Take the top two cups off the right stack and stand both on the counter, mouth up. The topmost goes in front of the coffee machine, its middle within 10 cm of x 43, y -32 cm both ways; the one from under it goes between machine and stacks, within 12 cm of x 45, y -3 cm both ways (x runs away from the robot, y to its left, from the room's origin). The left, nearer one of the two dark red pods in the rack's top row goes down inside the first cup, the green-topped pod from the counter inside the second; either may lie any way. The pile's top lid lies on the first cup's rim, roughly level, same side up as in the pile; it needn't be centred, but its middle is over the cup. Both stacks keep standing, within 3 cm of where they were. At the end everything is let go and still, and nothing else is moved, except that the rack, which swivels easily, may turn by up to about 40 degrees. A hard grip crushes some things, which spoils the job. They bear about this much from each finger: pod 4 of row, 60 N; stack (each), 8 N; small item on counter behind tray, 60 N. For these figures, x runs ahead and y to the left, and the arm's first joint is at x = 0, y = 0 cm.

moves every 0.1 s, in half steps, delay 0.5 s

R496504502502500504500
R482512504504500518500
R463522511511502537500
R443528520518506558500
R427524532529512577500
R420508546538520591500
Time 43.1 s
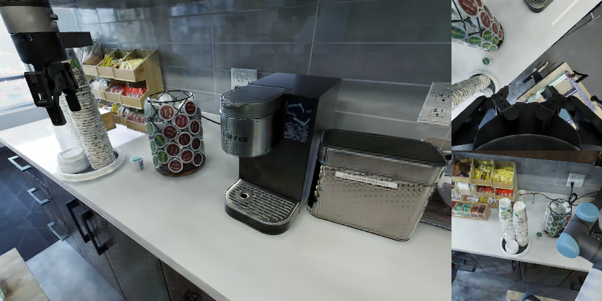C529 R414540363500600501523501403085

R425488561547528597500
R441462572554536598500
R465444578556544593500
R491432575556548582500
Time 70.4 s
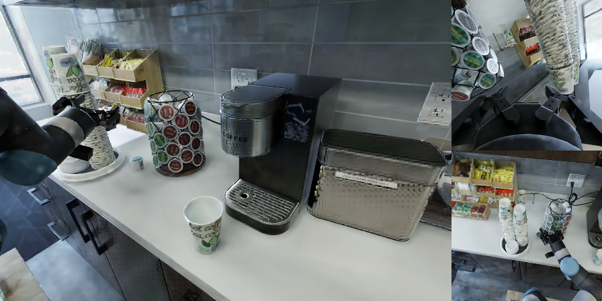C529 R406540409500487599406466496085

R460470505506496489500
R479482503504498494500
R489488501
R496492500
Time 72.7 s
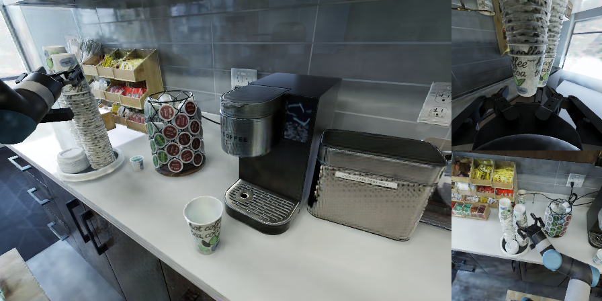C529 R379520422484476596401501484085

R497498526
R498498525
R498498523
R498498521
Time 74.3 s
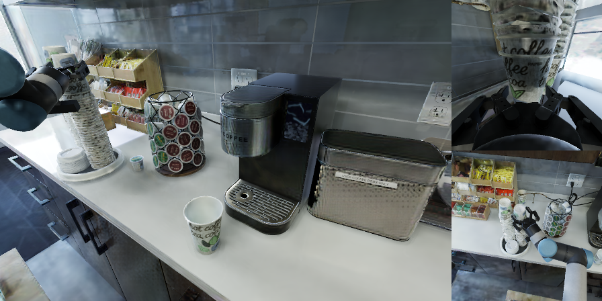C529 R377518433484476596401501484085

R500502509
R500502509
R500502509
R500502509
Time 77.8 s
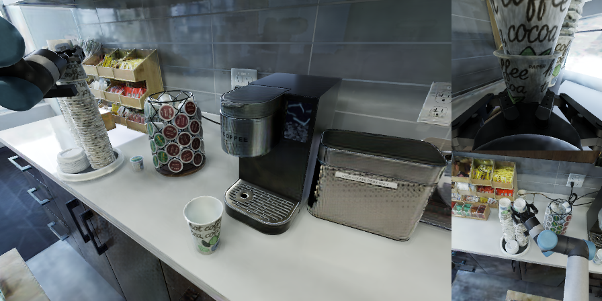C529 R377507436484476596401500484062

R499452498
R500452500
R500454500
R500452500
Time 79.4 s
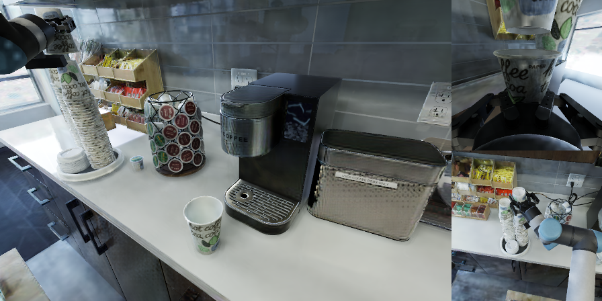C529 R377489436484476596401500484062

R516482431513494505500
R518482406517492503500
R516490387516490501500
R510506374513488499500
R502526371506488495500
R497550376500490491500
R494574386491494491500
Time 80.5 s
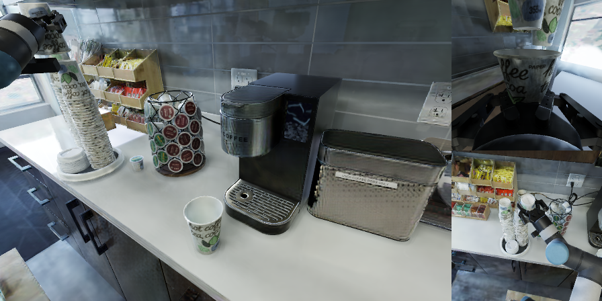C529 R380487418479467592402500478062

R506576466481508493500
R504552480487506495500
R504532489492504497500
R502518495
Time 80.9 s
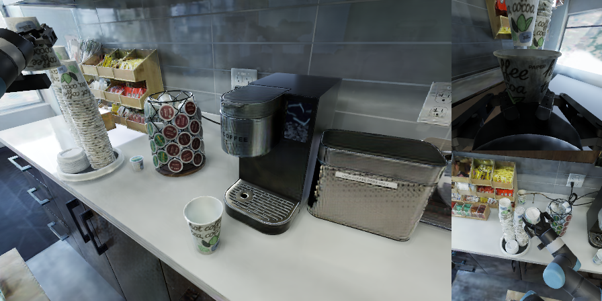C529 R379497405477472593403503476062

R501510497
R499506498
hold
R502504499500500504500
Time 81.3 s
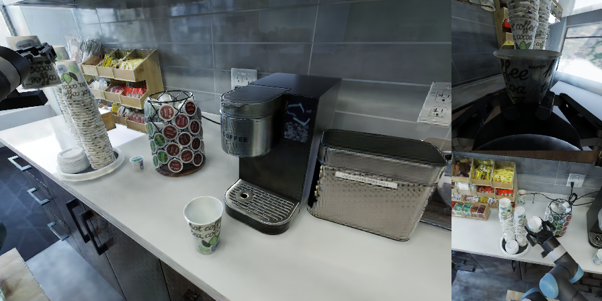C529 R380506400479480596402504479062

R514508502500500513500
R533516505498500529500
R554526508497500550500
R579540510495502571500
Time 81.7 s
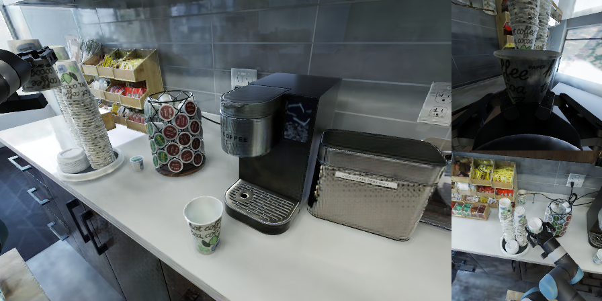C529 R380508400479482596402504480062

R602556510495502593500
R621572510492502612500
R638590507494502630500
R650606505497504645500
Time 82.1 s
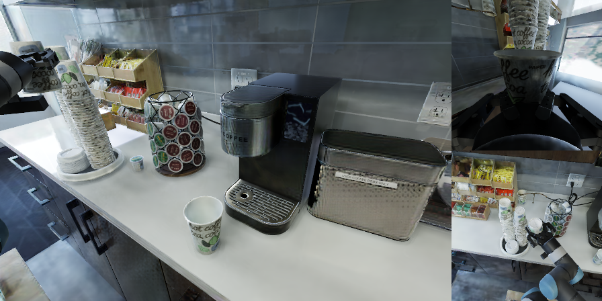C529 R381509400480481596402500480062

R659624501498506657500
R663642495502508667500
R662660489506510674500
R656678480508512679500
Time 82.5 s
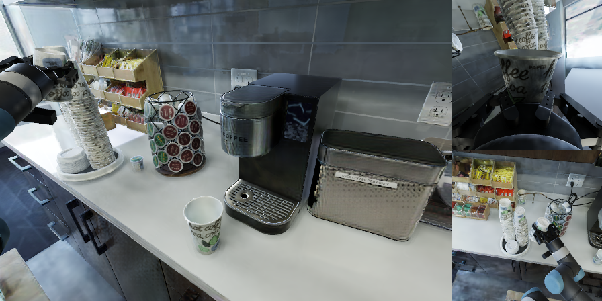C529 R392515401488478597408465481062

R647692474513516681500
R634702466515520680500
R617708461519524679500
R600710458521528673500
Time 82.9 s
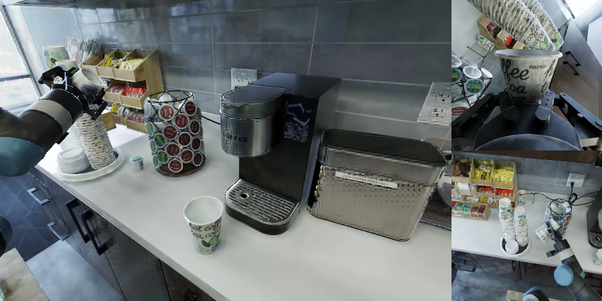C529 R411529402505477597447417483062

R580708454522530666500
R561700452523532655500
R543690451523534644500
R529674453520534629500
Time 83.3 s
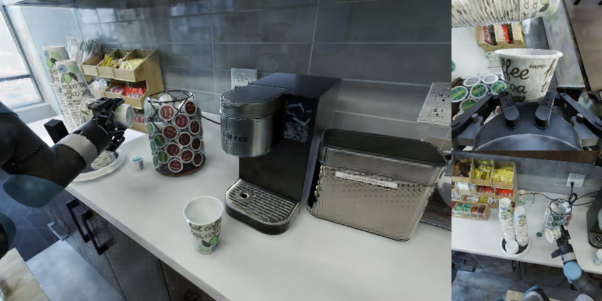C529 R429551399526484595516403480062

R517654457518532615500
R506632462516528596500
R501606469512524578500
R498576477508518556500
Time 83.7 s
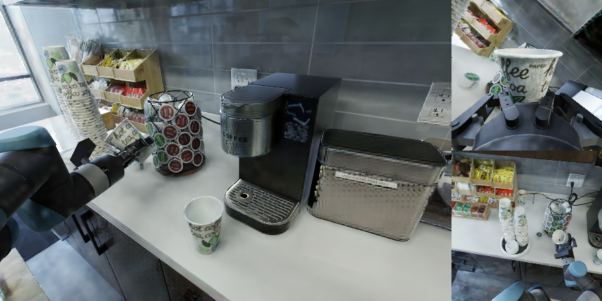C529 R440575394542501591571438467062

R498550486505512535500
R498530492503506521500
R500516496501504511500
R501510497501502506500
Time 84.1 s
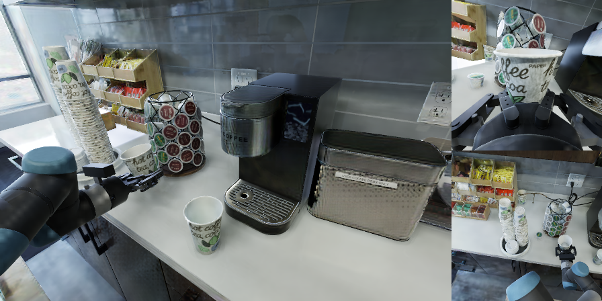C529 R442594389550517585586481453062

R501506497
R501504497
hold
hold
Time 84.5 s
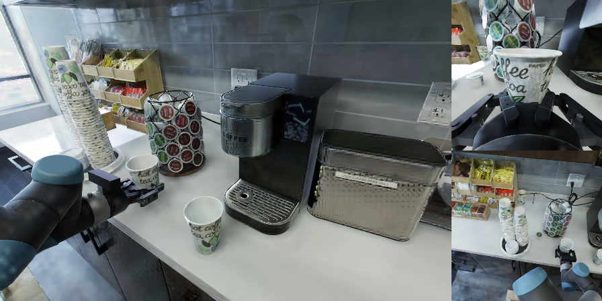C529 R442601386551523583585498448062

hold
hold
hold
hold
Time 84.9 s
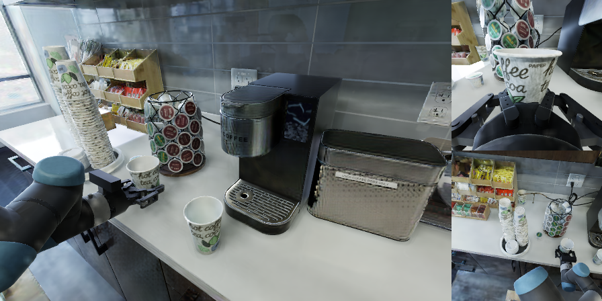C529 R442602386551524583585500447062

R501510502
R500522500
R500530500
R500532500
R500532500
R500526500
R500522500
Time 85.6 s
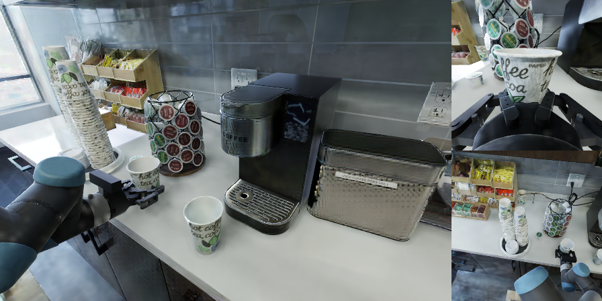C529 R442603386551524582585500447062

R500516500
R500512500
R500508500499500498523
R500504500499500498523
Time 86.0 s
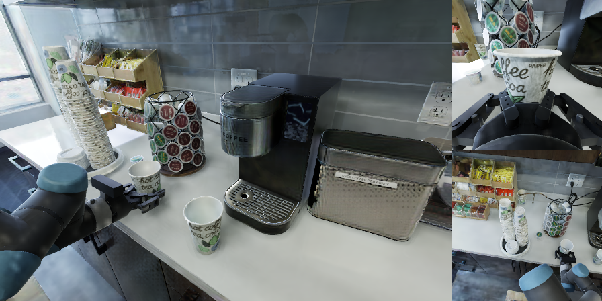C529 R442606386551524583585500447062

R499502498500500500523
R499502498500500500523
R493498490500500500511
R486494480
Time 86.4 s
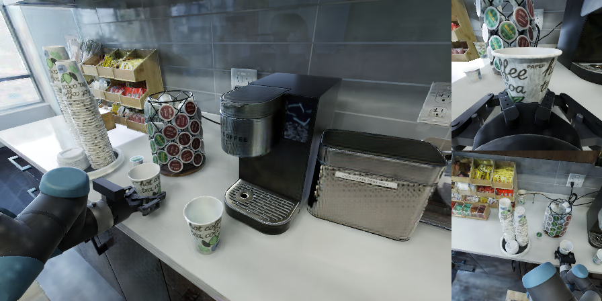C529 R442608386551524583585500447062

R480490472
R484490474
R483484473
R483478473
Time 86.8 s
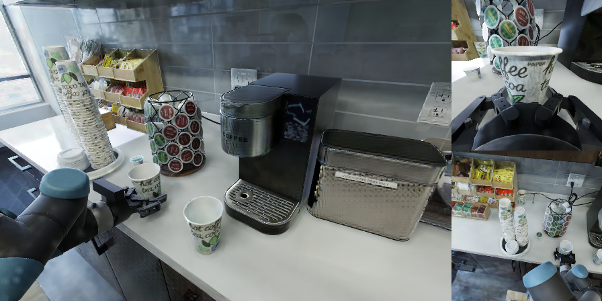C529 R442609386551524583585500447085

R480472472
R485476478
R486472480
R487468482
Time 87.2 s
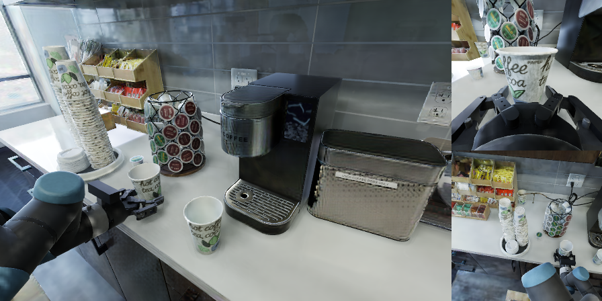C529 R441608383551524582585500447085

R487462482
R488464484
R491460486
R492456488
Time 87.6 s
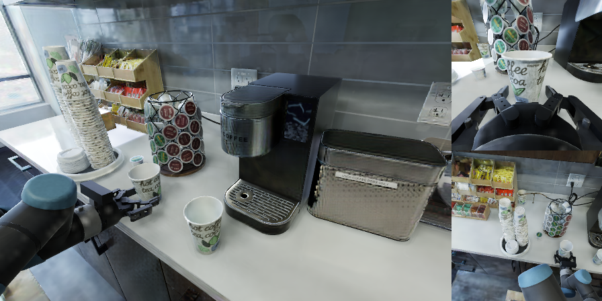C529 R438605379551524582585500447085

R495452489
R496450491
R497458493
R498468496
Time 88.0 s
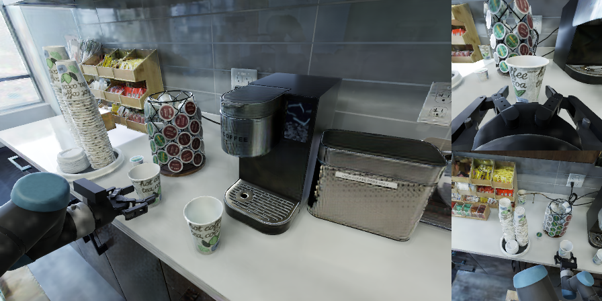C529 R437602378551524582585500447085

R499480498
R500488500
R502492499
R502494499
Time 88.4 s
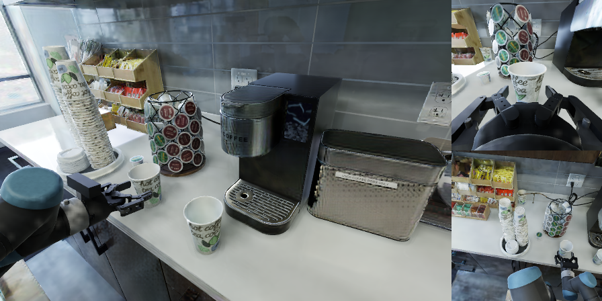C529 R436597376551524582585500447085

R502494499
hold
hold
hold
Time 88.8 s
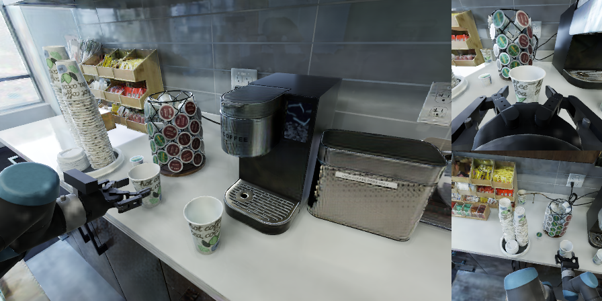C529 R436595376551524582585500447085

hold
hold
hold
R500500500500498496500
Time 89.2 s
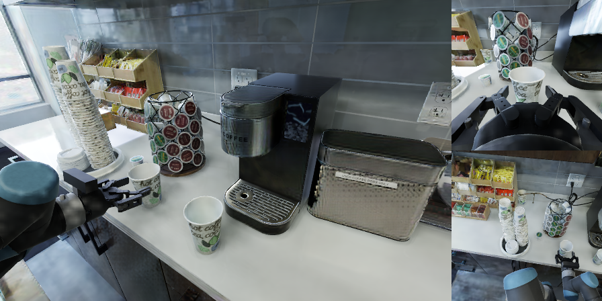C529 R436594376551524583585500447085

R505496497500494485500
R508488494500488467500
R509482487497482446500
R508478479494476426500
R503478472491472409500
R493484466488470398500
R481492460483470393500
R472502458482472394500
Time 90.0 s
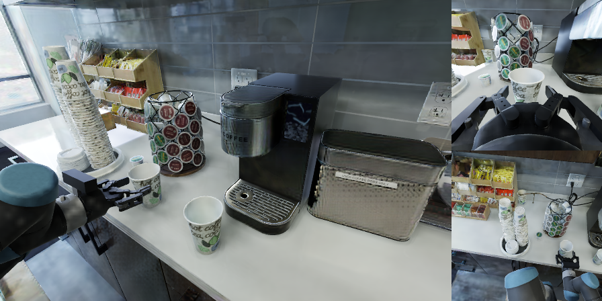C529 R437593375551521584586494449085

R466510461479474402500
R466516465481478416500
R472516473484484437500
R479512483490488459500
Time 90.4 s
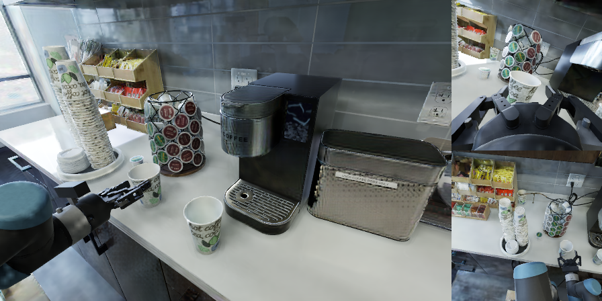C529 R438590372546506589583462460085

R487508491494494477500
R493504494497496488500
R497504497
hold
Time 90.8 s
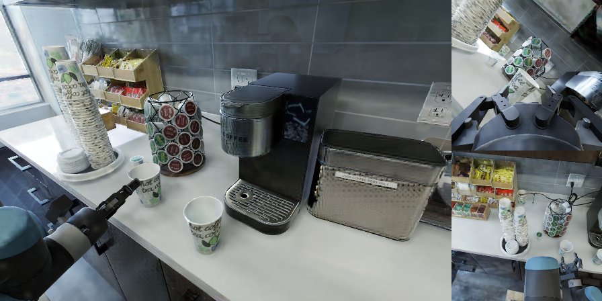C529 R434590368536496593564428472085

R498502501498498496500
R501502502496496491500
R503500503488490479500
R507500506480482465500
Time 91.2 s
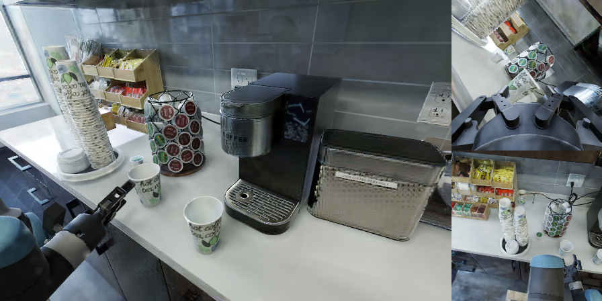C529 R433591366532495595555419477085

R513498509472474449500
R519494513464466433500
R527490516460460419500
R537482523456454406500
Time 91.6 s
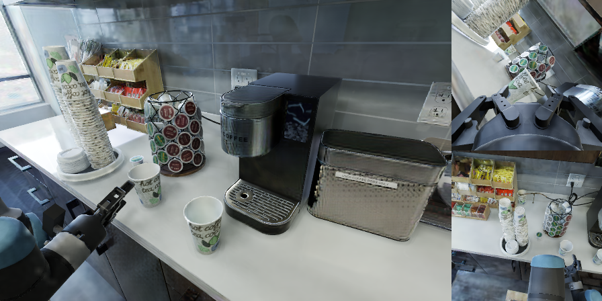C529 R432592366531495595553418479085

R547472529456450395500
R555460538455446384500
R563444550456444377500
R568428561458442372500
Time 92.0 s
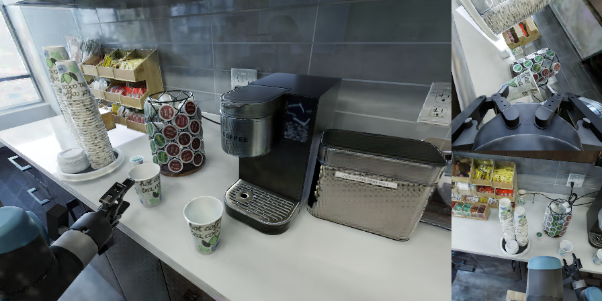C529 R433592367521501598537407493085

R571410573464442369500
R570392584467444367500
R564376596474446369500
R557364604479450373500
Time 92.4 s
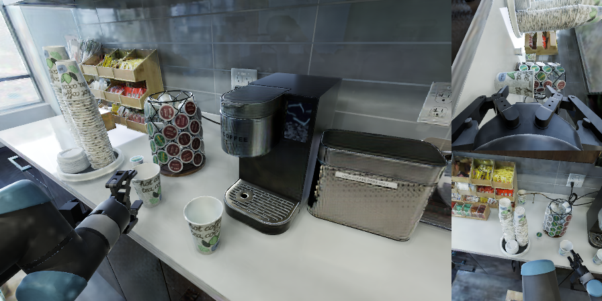C529 R438589370504514599495401515085

R545358607484454380500
R534356606491458390500
R522360600494464401500
R511372590498468415500
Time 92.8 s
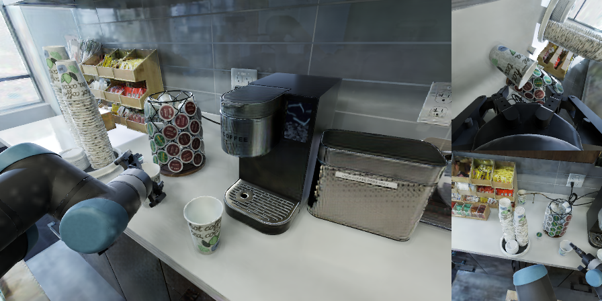C529 R447580377493532594440423522085

R504390575499476432500
R500418557501482451500
R498444538501488469500
R498466523501494482500
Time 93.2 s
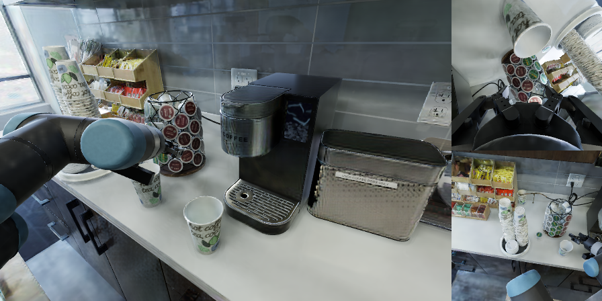C529 R453564389494544590407464511085

R498480514500496491500
R497488508
R496492506
R497494503
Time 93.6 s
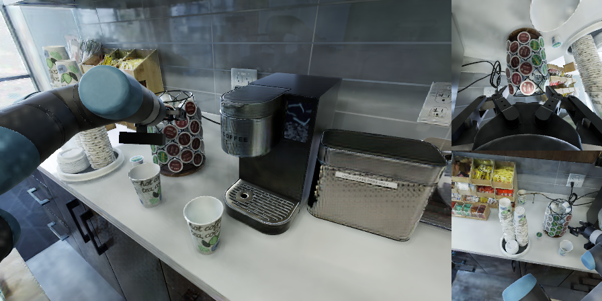C529 R454551398498546589400494501085

R497496503
R499496503
hold
hold
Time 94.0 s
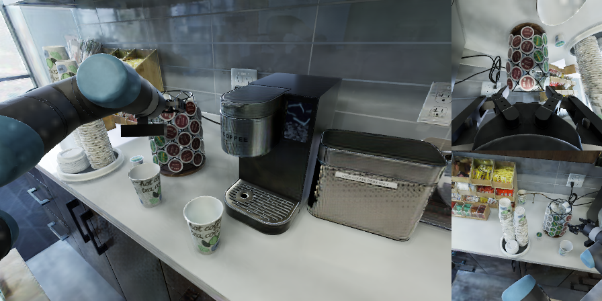C529 R454549400499546589400500499085

hold
hold
hold
R500508509500500500481
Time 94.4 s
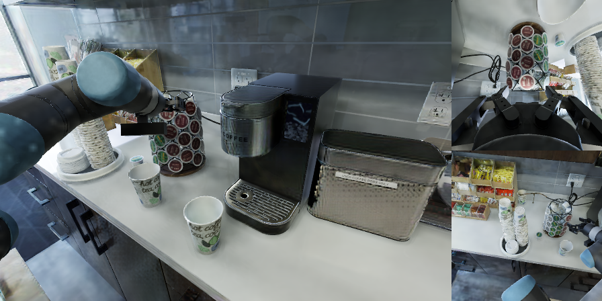C529 R454548400499546589400500498085

R499516518500500500481
R497522528500500500481
R497524528
R497524532500500500493
R498526534
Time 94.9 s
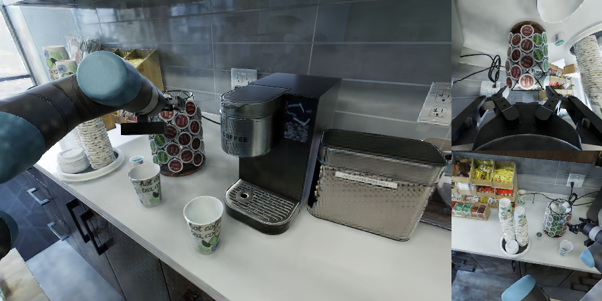C529 R454548401498546589400500498085

R498524534
R499522531
R499520527
R499516522
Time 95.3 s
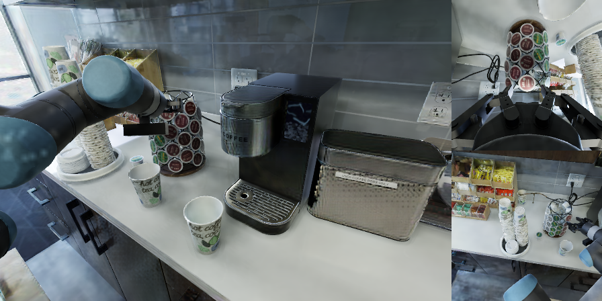C529 R454550403498545589400500498066

R499514518
R500512513
R498510510
R499508507500500500460
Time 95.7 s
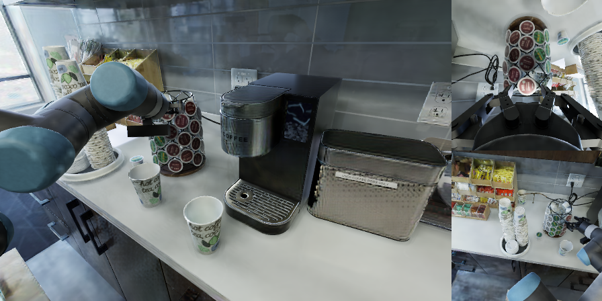C529 R454552407498545589400500498066

R500506504500500500460
R499506503500500500460
R498504501
R498504501500500500467
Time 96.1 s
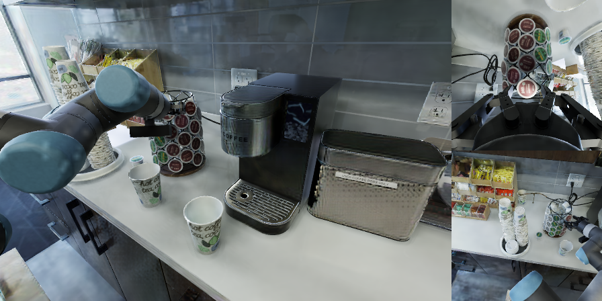C529 R454553410498545589400500498066

R498504501500500500477
R499498489500500500477
R499494478500500500477
R501488469
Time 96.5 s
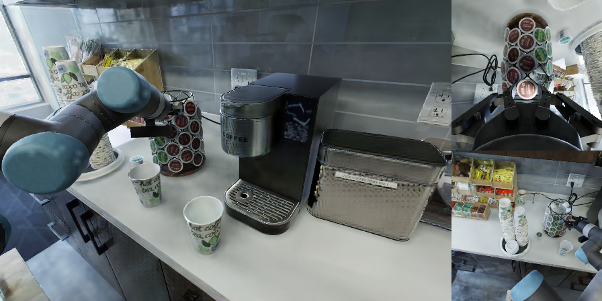C529 R454554411498545589400500498048

R501486464
R501484464
R501482464
R500484467
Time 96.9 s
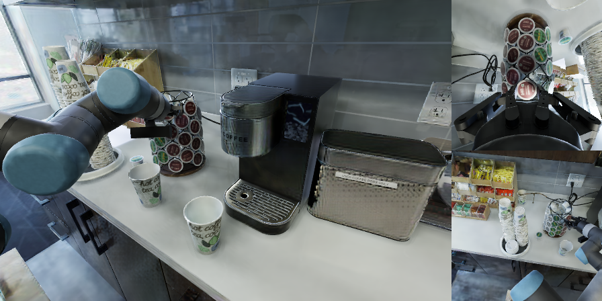C529 R454554410498545589400500498043

R501484469
R500484471
R502484475
R502476477
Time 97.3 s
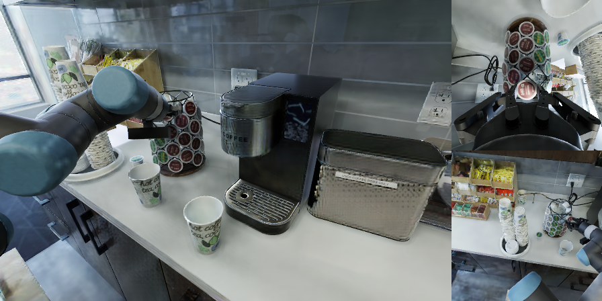C529 R454553407498545589400500498043

R502466479
R502456479
R502452481
R502460486
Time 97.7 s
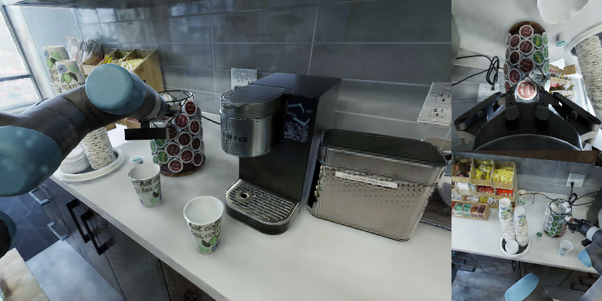C529 R454552403498545589400499498043

R502470490
R501480493
R500486496
R501490497
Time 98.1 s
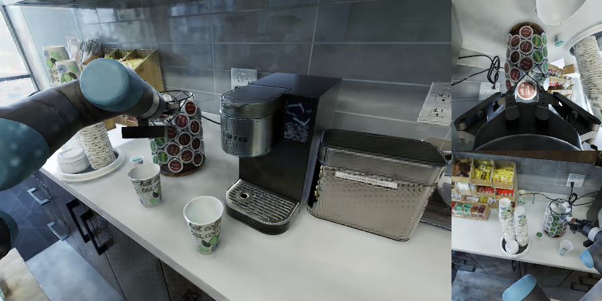C529 R454549401498545589400499498043

R502494499
hold
hold
hold
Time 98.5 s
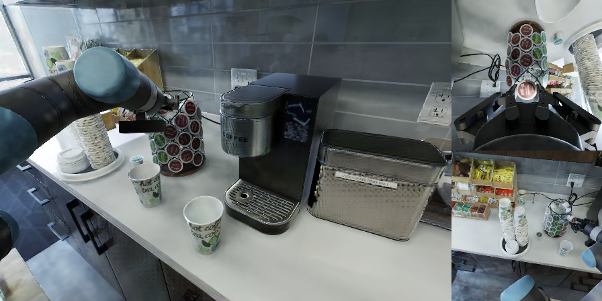C529 R454546399498545589400499498043

hold
hold
hold
R498504501
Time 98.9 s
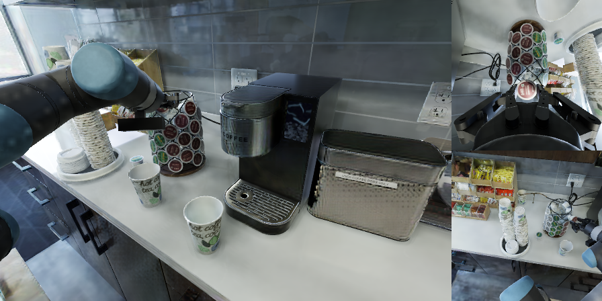C529 R454545399498545589400500498043

R498504501
R498504501
hold
hold
hold
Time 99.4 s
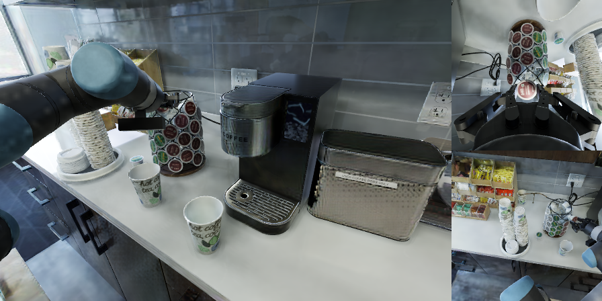C529 R454544399498545589400500498043

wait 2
R505504496496502500490
R516516488488506503490
R532534474477510508490
R552556456462516513490
R570574432448522517490
R585590408435530521490
R595598381423534525490
R600598354415540526490
